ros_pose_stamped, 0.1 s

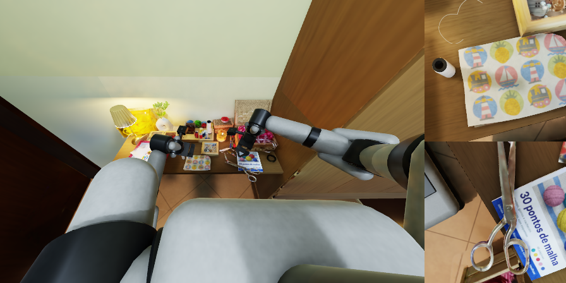R 479 -106 206, 6 12 -99, 89 -46 0, 89. L 478 209 201, 57 -12 -81, -21 -98 0, 89. Base. Camera 64 58 706, 69 0 -73, 2 -100 1
right_pose: {position: {x: 0.4790, y: -0.1056, z: 0.2063}, orientation: {x: -0.854, y: -0.516, z: -0.055, w: 0.035}}
right_gripper: {position: 0.0892}
left_pose: {position: {x: 0.4784, y: 0.2091, z: 0.2011}, orientation: {x: 0.947, y: -0.102, z: 0.303, w: 0.033}}
left_gripper: {position: 0.0892}
base: {forward: 0.0000, left: 0.0000, turn_left: 0.000}

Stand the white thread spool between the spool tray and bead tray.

right_pose: {position: {x: 0.4789, y: -0.1056, z: 0.2063}, orientation: {x: -0.854, y: -0.516, z: -0.055, w: 0.036}}
right_gripper: {position: 0.0898}
left_pose: {position: {x: 0.4785, y: 0.2091, z: 0.2013}, orientation: {x: 0.947, y: -0.103, z: 0.303, w: 0.033}}
base: {forward: 0.0104, left: 0.0000, turn_left: 0.000}
